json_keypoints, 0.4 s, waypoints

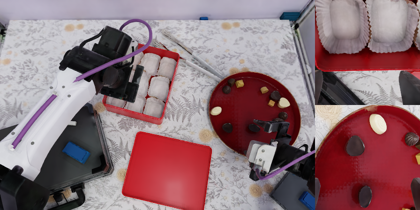R 270 -264 134, 54 62 -57, 82 -22 53, 88. L 419 98 120, 33 -11 -94, -32 -95 0, 71. Camera 146 -1 755, 34 -2 -94, -3 -100 1
{"right": {"points": [206.1, -339.0, 202.4, 226.1, -252.3, 105.5, 314.6, -276.2, 162.3]}, "left": {"points": [379.6, 111.8, 232.7, 405.0, 55.1, 120.5, 433.7, 141.1, 120.1]}}

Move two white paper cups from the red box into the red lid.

{"right": {"points": [206.3, -339.7, 201.8, 226.5, -252.5, 105.3, 314.7, -276.3, 162.6]}, "left": {"points": [391.7, 104.3, 195.9, 419.9, 48.2, 84.0, 447.5, 134.5, 84.4]}}
